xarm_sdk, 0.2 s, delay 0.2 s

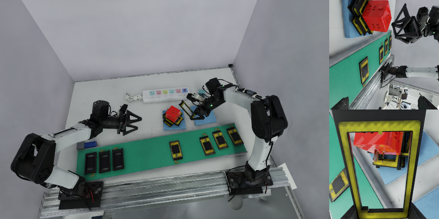R 328 -174 110, -6 66 -75, 77 -45 -46, 57. L 265 124 170, 9 -92 -37, 8 -37 93, 82. Camera -180 -6 967, 55 -1 -84, -6 -100 -3
right.set_servo_cartesian([328.2, -173.7, 109.8, -148.4, -28.6, 43.3])
right.set_gripper_position(511)
left.set_servo_cartesian([265.2, 123.5, 170.4, 111.9, 2.5, 6.4])
left.set_gripper_position(742)

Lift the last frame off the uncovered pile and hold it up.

right.set_servo_cartesian([322.4, -142.5, 157.0, -131.7, -33.1, 25.9])
right.set_gripper_position(374)
left.set_servo_cartesian([290.4, 60.6, 210.4, 93.1, 0.2, 3.6])
left.set_gripper_position(746)
